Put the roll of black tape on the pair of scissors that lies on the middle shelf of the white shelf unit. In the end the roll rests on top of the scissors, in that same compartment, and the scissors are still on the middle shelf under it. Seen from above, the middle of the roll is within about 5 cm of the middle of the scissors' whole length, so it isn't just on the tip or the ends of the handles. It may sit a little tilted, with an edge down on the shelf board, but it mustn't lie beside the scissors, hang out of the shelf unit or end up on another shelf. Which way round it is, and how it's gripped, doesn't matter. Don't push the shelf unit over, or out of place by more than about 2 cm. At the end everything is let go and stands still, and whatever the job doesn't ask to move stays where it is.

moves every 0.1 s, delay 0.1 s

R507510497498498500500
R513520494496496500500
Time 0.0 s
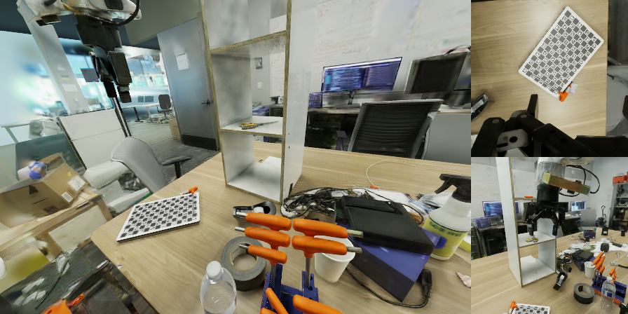C525 R426507360487599509424484563088e405427238

R527540487492491500500
R538556481488486500500
R546567477485483500500
R548571477484481500500
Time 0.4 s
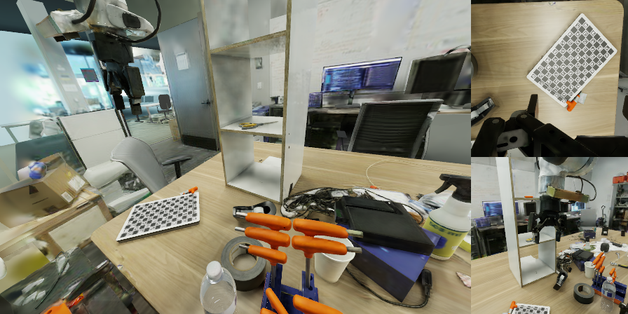C525 R430515358486599502420488558088e407426242

R548571478483480501494
R547570479482479501494
R547568481482478501493
R547566483482477501500
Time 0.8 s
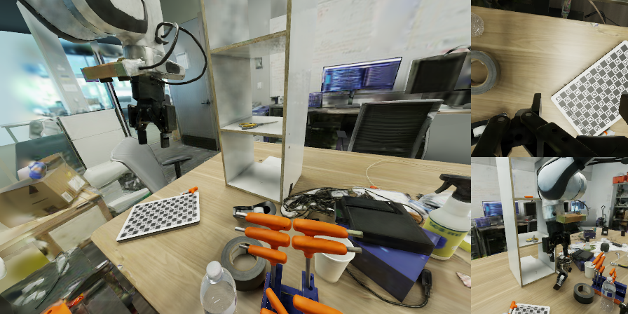C525 R446539348488597479409498541082e417427258

R548566484481477501500
R548566484481477501500
R547566483481477502500
R547566481480477502500
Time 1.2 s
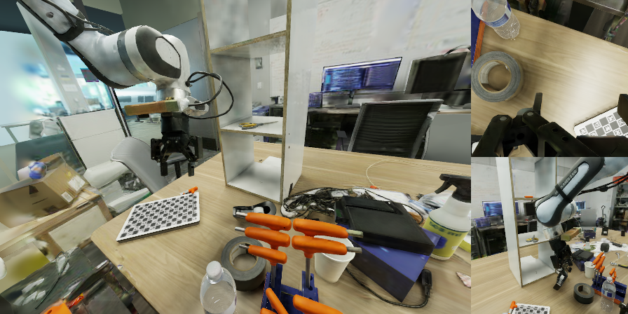C525 R459559342495591459402504519080e427432274

R546566479481478502494
R545566477481479501494
R542566474482480501493
R541566473483480501500
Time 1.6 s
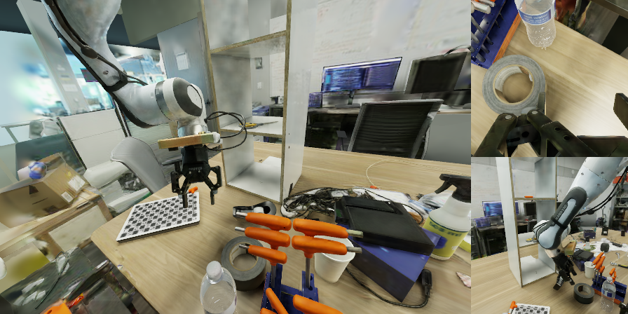C525 R472580334506581442400504496074e437443290

R536561475485483501500
R532555478488485501500
R525543484491488501500
R520532488494490501500
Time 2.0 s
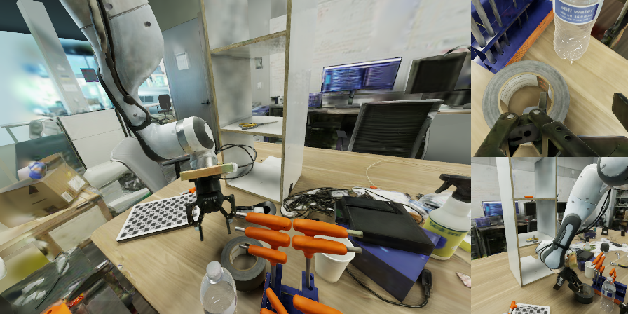C525 R481598324515571431402501480071e444455301

R514517495497493500500
R509506500499495500500
R506499503500497500500
R505496503
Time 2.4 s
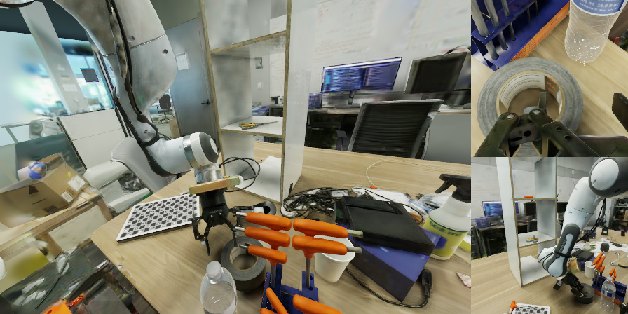C525 R484605322518568429403499475071e446461305

R504496502
R503496500
R502497499
R502497499
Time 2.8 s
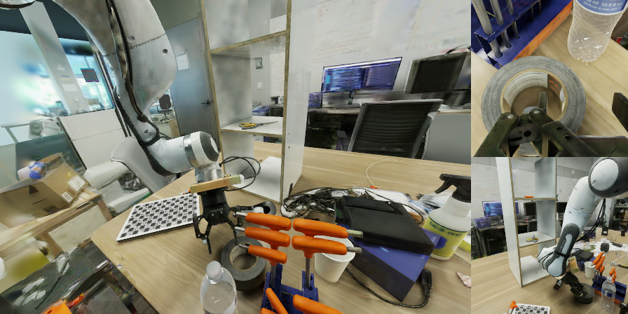C525 R485605322519568429404499474071e446461305

R501497499
R500497499
R500498500
R499498499
R499498499
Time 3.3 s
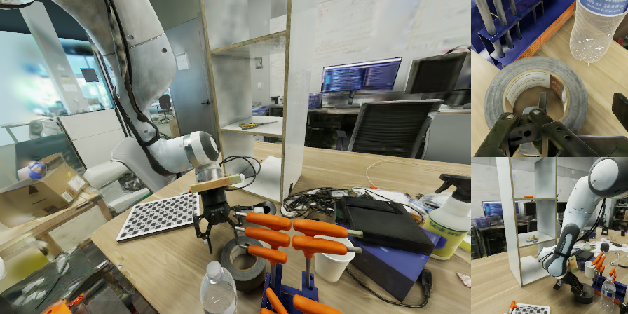C525 R486605323519568429404499473071e446461306

R499499498
R499499498
R499500498
hold
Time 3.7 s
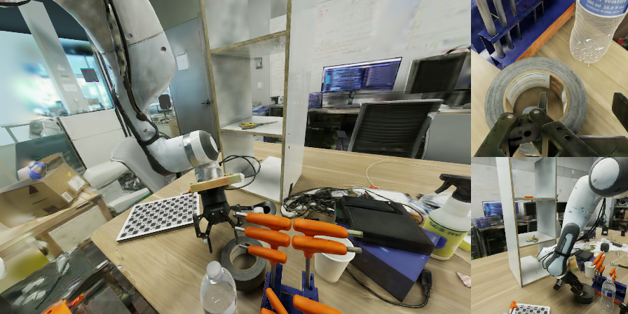C525 R486604323519568430404499473071e445460305

hold
hold
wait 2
R501508497
R501516494
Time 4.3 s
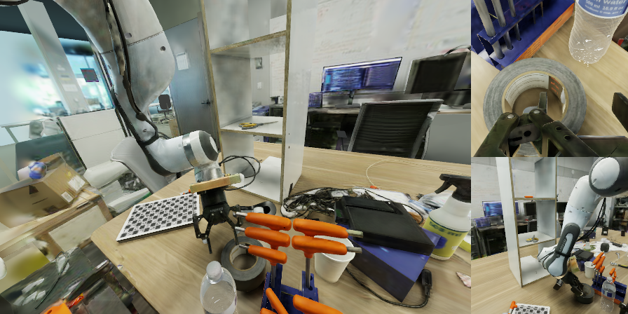C525 R485604322519568430404499473071e445460305

R501526491
R502534488
R502536489
R502535491
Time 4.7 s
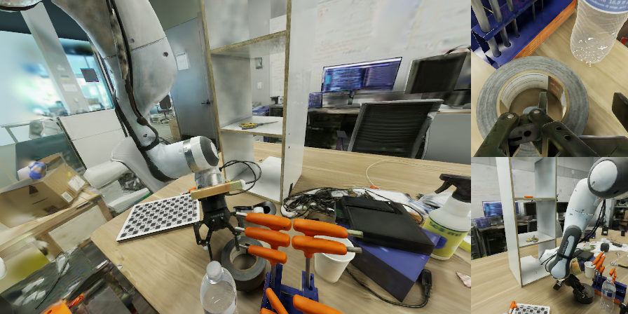C525 R486608320520569430404499472071e446461306

R501527495499502498491
R501520499499502498491
R502514502500502498485
R503510505500502498492
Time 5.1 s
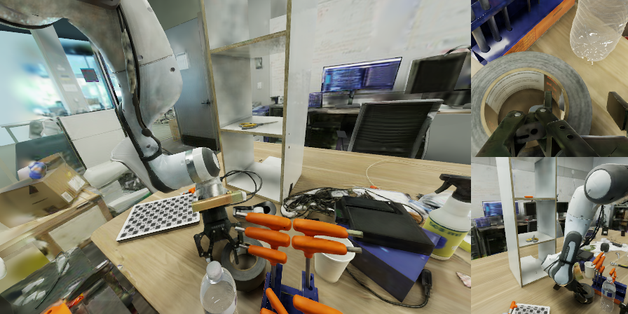C525 R485615317520569430404498471061e448465308

R503508505500502498485
R503507504500502498491
R502507503500502498483
R502507503500502498489
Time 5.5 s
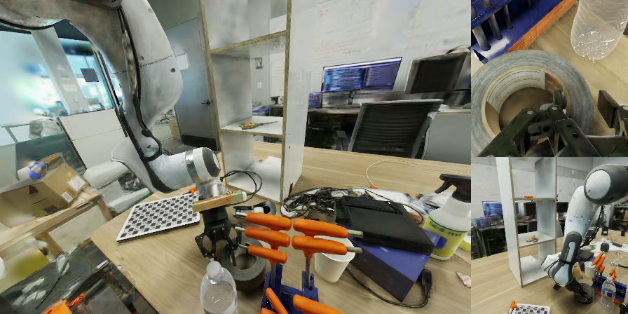C525 R486615317520569430404498471043e448465308

R502506503500502498460
R501506503500502498467
R501505503499502498470
R501505503499502498470
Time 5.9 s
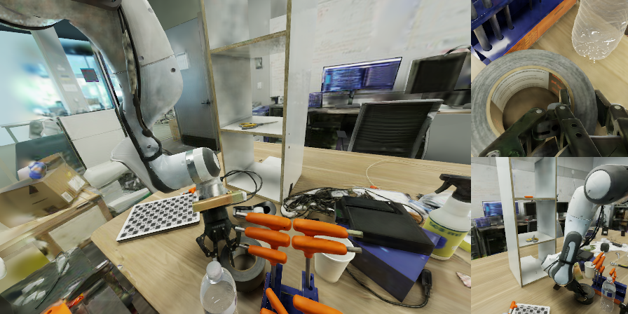C525 R486615317520569430404499471031e448465308

R501494503499502499470
R501484503
R495464509499497499490
R489444513499492499490
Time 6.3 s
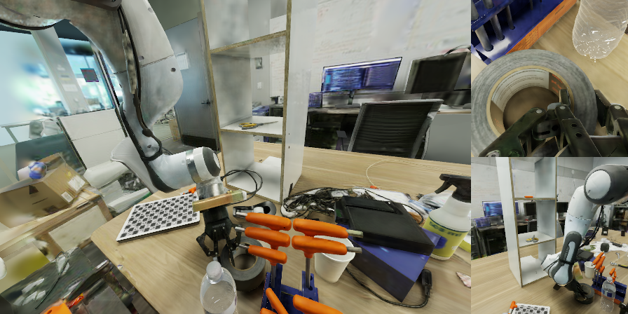C525 R486615317520569430404499472031e448465308

R476430525499482500490
R465423533499473500490
R462422535499467500490
R463423532499465500490
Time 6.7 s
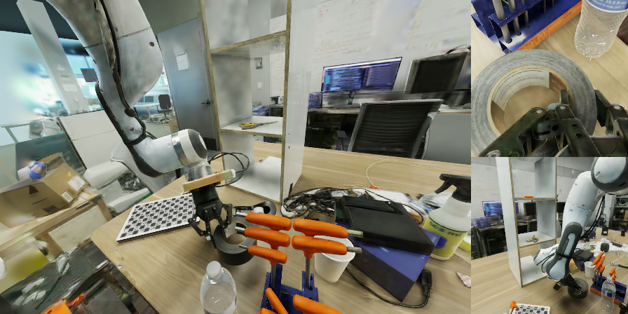C525 R481601328532570436410500456031e441456304

R474424525498465500490
R485424520498465500490
R496423515498465500490
R502422513499465500490
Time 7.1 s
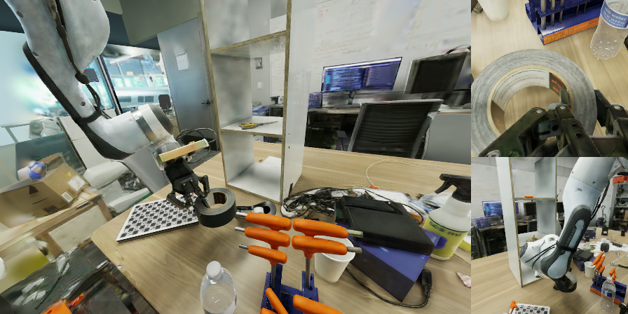C525 R471583340552571452432500427031e429443294

R507423510500465500490
R508424509500464500490
R511425509500464500490
R513426510500464500490
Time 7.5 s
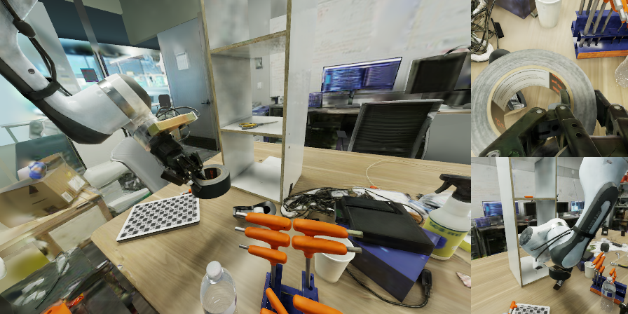C525 R473566346564571470458500409031e423434281

R520429514501464500490
R526432517501464500490
R534437523501465500490
R539442528501465500490
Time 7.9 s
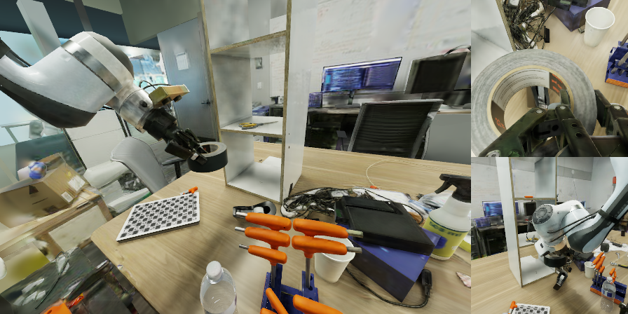C525 R478546354570572499498501400031e418427261

R545450535501465499490
R550457541500465499490
R551466544500468498490
R552472547500472498490
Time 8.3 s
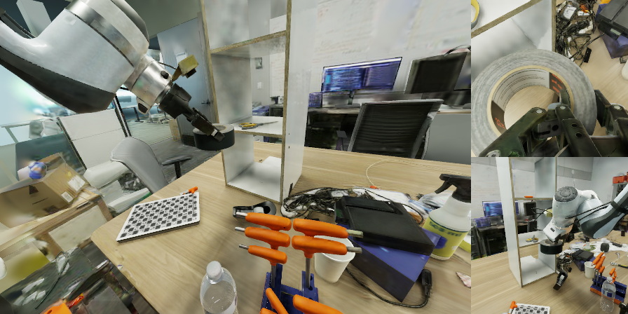C525 R490534363564573525533503406031e418426254

R546480544500478498490
R540487541500482498490
R528492531500489498490
R519494522500494499490
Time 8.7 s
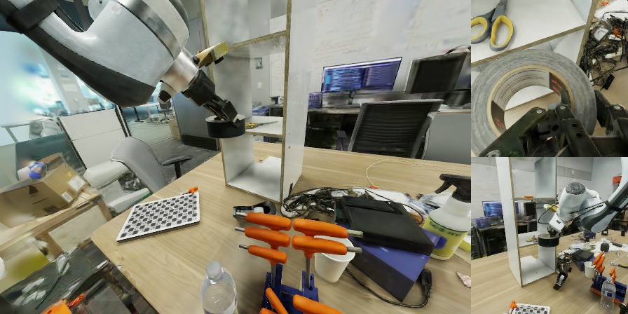C525 R501529372557572539554503416031e423427258

R512493515
R509491511
R508489508
R508489508
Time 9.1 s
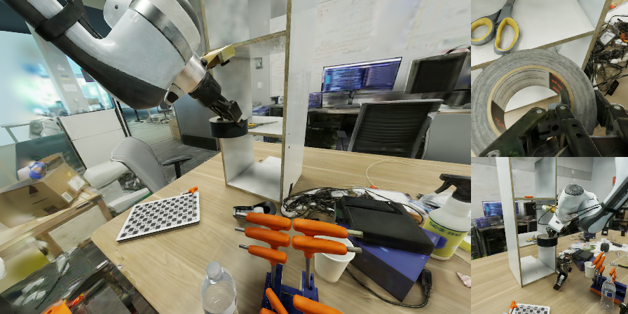C525 R503530375556573540557502418031e426428261

R507491506
R505495504
R503499502
hold
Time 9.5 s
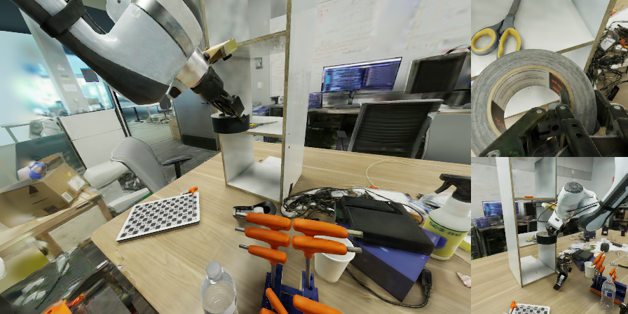C525 R505527377556572541557502418031e426428261

R499502500
hold
hold
hold
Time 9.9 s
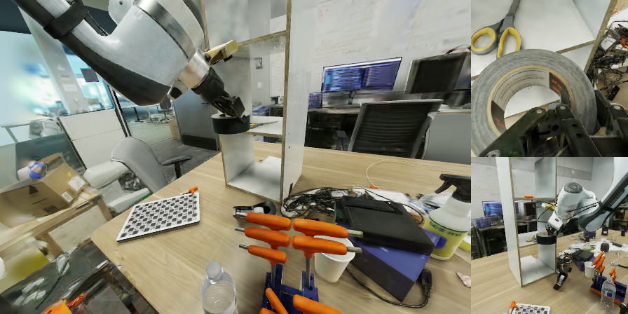C525 R505528377556572541557502418031e426428262

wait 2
R507499509
R514500519
R527501536
R537503550
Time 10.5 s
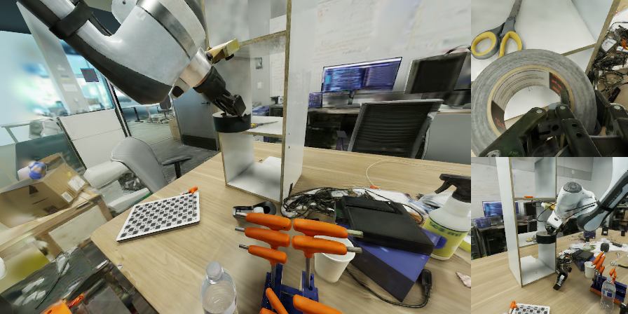C525 R507527379556572541557503418031e427429264

R543506560
R547508565
R548509567
R548509567
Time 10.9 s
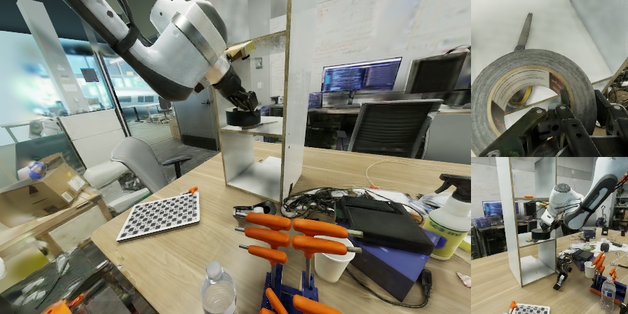C525 R518526394555572542557504418031e435434275

R544508561
R540508556
R532507546
R525506537
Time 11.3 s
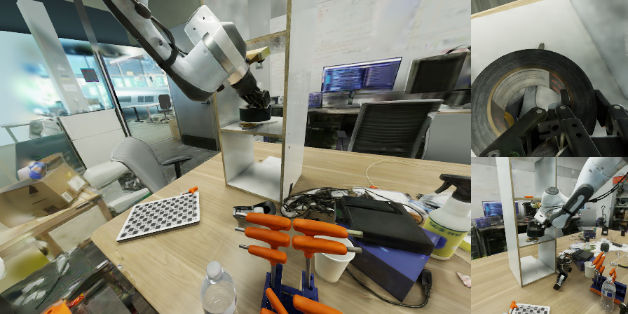C525 R530527410555572542557504418031e443443287

R517505526
R510505518
R504511510
R499517504
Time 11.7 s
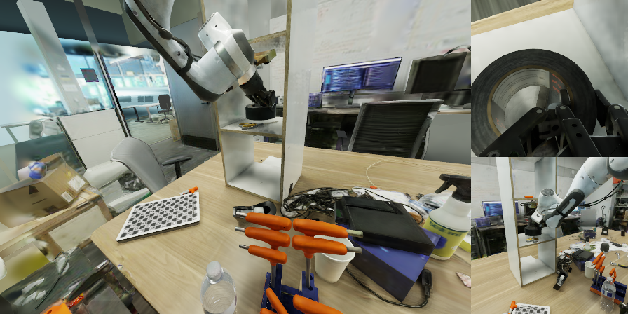C525 R536528417556571543557504418031e448450293

R497521500
R495521499
R496515499
R496509500
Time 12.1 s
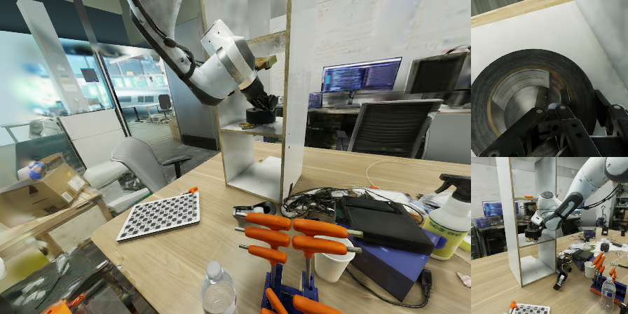C525 R536532418555572542557504418031e449451294

R497505500
R496503500
R496503500
R496503500
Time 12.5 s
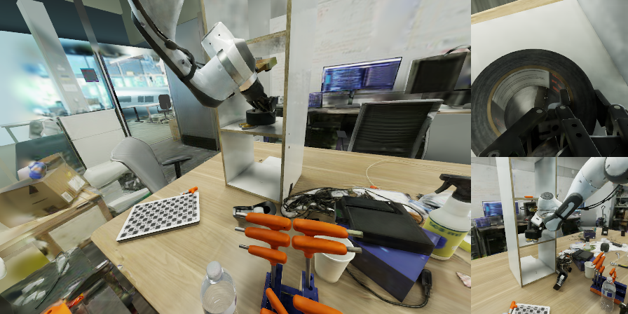C525 R536533418555572542557504418031e449452295

R497503499
R497503499
R497504499
R497504499
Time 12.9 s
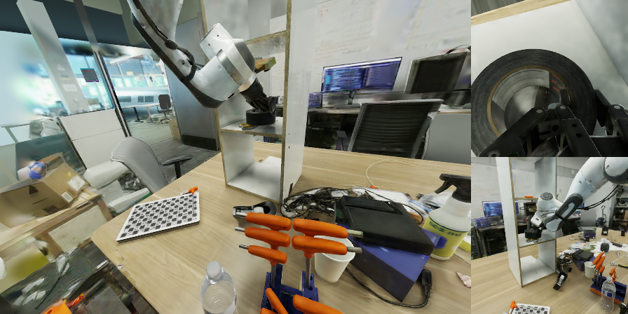C525 R536533418556571542557503418031e449452295

R497504498
R497504498
R497504498
R498504498
R498504498
R498504498
R498504498
R498503498499500500527
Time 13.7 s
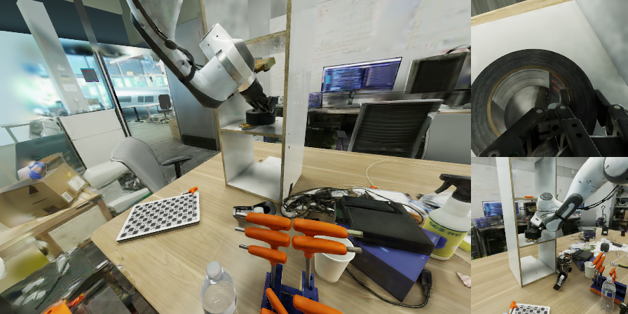C525 R536533418556571542557503418031e448452295

R498502498499500500527
R498501498499500500527
R500497499500500500518
R503493499500501500508
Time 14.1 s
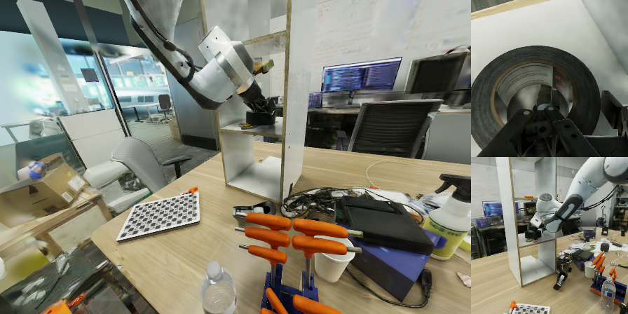C525 R534535418556572541558502418054e448452295

R505491499
R504484498501501499500
R503478497502501498500
R500470495503501496500
R497465492504501495500
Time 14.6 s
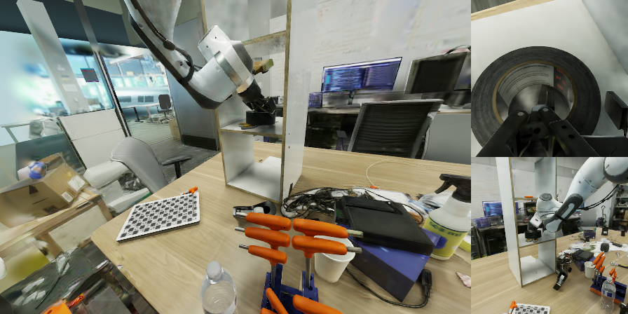C525 R534533418556572542557502418058e448451295

R491469484504501495500
R486474477504500495500
R482482468503500497500
R479486461
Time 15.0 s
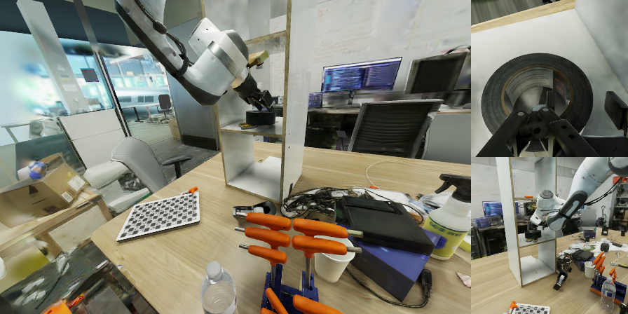C525 R531527415560567544558502418058e444447292

R474488453502501499511
R470488447502501499511
R467488443501501499518
R465487441501500500510
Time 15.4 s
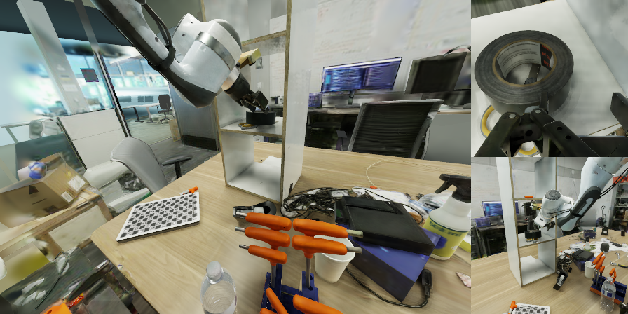C525 R524528404561566544557502418070e438439285

R469486448502500500518
R473486454502500500510
R484486470502501500508
R493486483
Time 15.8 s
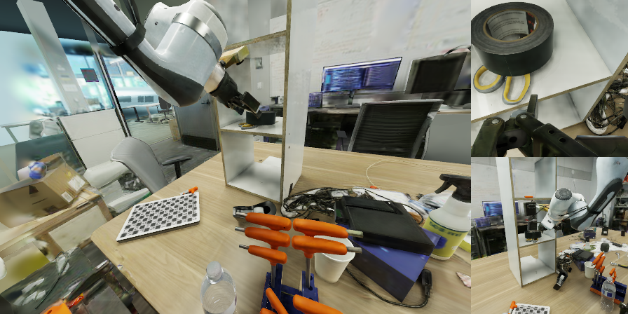C525 R514528389560566544558502418089e432433274

R500486494
R504487499
R506487502
R507487502
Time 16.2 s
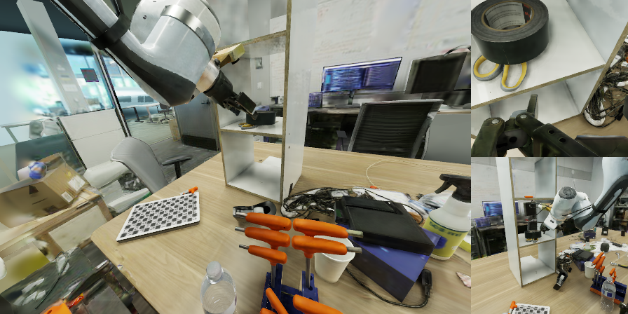C525 R512527386560567544557503418089e430431270

R506488503
R505490503
R504494503
R503497503
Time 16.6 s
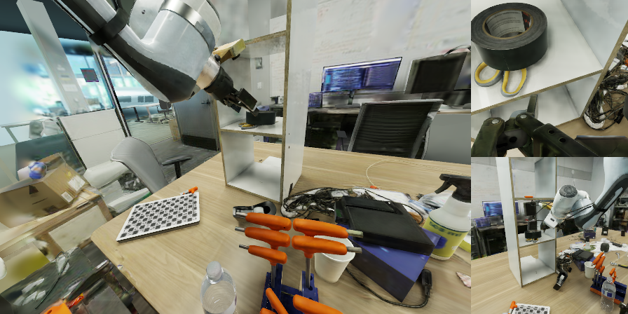C525 R513524386561566545557504418089e430431269

R502500502
R502501501
R501502501
R501502501
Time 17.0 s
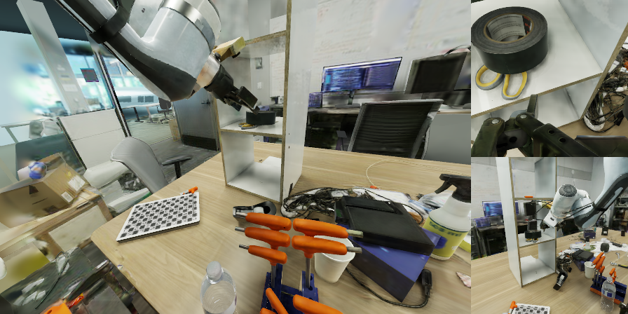C525 R513524386561565545557504418089e430431269

R501502501
R501502501
R501502501
R501502501
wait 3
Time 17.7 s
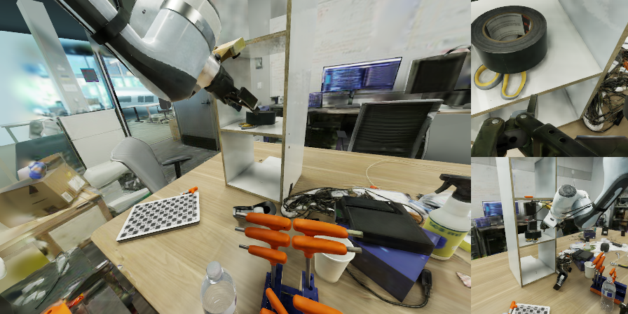C525 R513524386561565545557503418089e430431269

hold
hold
hold
hold
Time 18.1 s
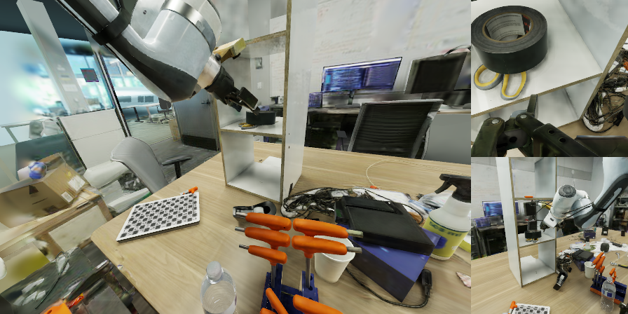C525 R513524387561565545557503418089e430431270

hold
hold
hold
hold
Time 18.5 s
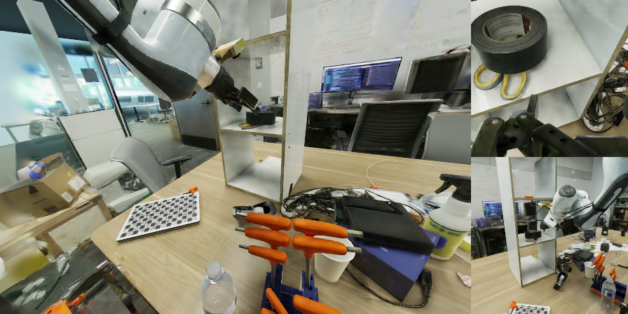C525 R513524387561565545557503418089e430431270

hold
hold
hold
hold
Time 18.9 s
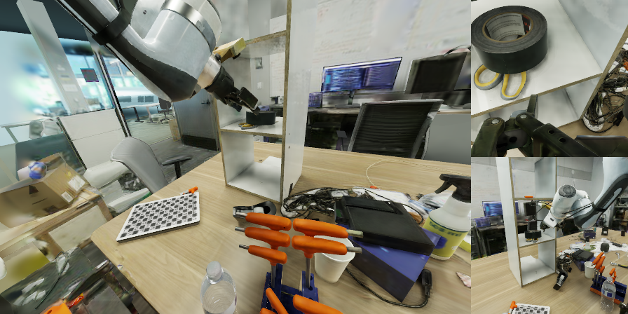C525 R513524387561565545557503418089e430431270

done
